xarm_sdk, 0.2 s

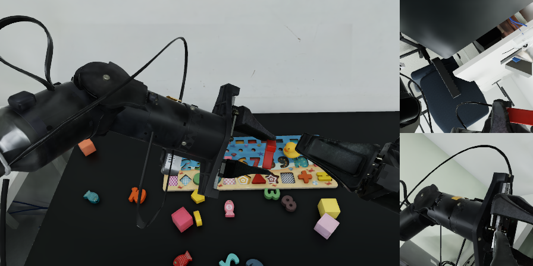R 244 -84 376, 53 84 10, 58 -28 -76, 39. L 270 -35 334, 6 -85 -53, 83 -26 50, 40. Camera 26 40 642, 68 2 -73, -3 -100 -5
right.set_servo_cartesian([243.6, -83.8, 375.7, -82.7, -39.8, -37.1])
right.set_gripper_position(327)
left.set_servo_cartesian([269.8, -34.8, 333.7, 136.8, 43.3, 40.0])
left.set_gripper_position(342)

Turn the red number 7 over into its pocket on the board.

right.set_servo_cartesian([248.6, -79.6, 378.4, -81.7, -40.1, -38.2])
right.set_gripper_position(332)
left.set_servo_cartesian([267.7, -32.9, 359.1, 128.0, 48.2, 35.0])
left.set_gripper_position(0)
